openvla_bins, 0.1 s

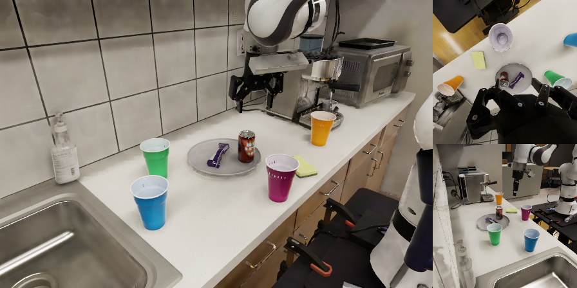R 107 -96 813, 0 81 58, -94 19 -27, 86. Camera 654, 0 -89 -46

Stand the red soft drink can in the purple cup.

128 131 139 130 133 133 254
